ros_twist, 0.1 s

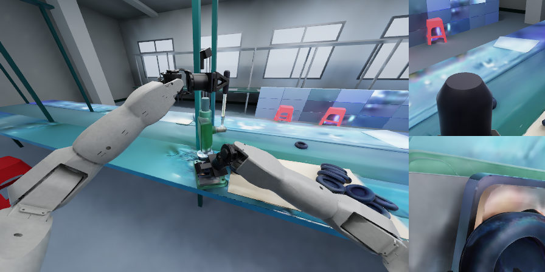R 564 34 79, 40 35 -85, 81 29 50, 33. L 664 -22 476, 43 -90 -1, -90 -43 0, 26. Base. Camera 147 59 506, 88 1 -48, 0 -100 0

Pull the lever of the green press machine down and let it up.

right_twist: {linear: {x: -0.050, y: 0.001, z: 0.043}, angular: {x: 0.00, y: 0.05, z: 0.06}}
right_gripper: {position: 0.034}
left_twist: {linear: {x: 0.000, y: 0.000, z: 0.000}, angular: {x: 0.00, y: 0.00, z: 0.00}}
left_gripper: {position: 0.021}
cmd_vel: {linear: {x: 0.000, y: 0.000}, angular: {z: 0.00}}
